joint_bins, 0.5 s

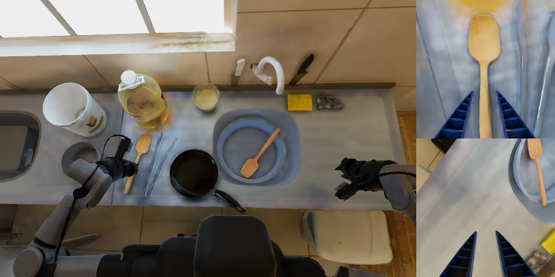R joints -92 -120 92 -107 64 -67 -40, 308 -437 110, 18 17 -97, 70 67 24, 30. L joints 8 86 11 -122 -100 -67 -104, 344 375 43, 36 -10 -93, -25 -97 0, 35. Camera 150 -15 1054, 29 7 -95, 2 -100 -7

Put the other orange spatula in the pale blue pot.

128 128 128 128 128 128 128 76 118 126 114 132 123 131 127 86
